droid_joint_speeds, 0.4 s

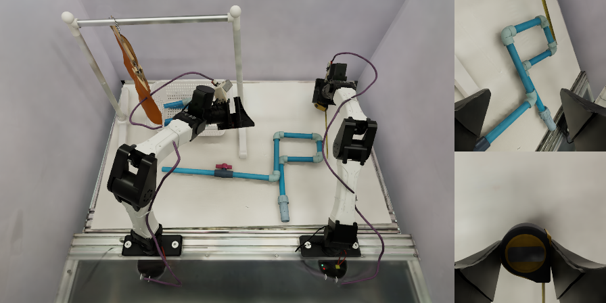R joints -6 147 132 -35 2 2, 618 -374 51, 62 -10 -78, -16 -99 0, 55. L joints -27 101 76 -4 33 -34, 385 -7 202, 40 -81 -43, -41 -57 71, 84. Camera -164 49 967, 49 0 -87, 0 -100 0

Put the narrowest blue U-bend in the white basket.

[0.02, 0.02, -0.04, 0.06, -0.01, 0.02, 0.66, 0.00, 0.00, 0.00, 0.00, 0.00, 0.00, 0.02]
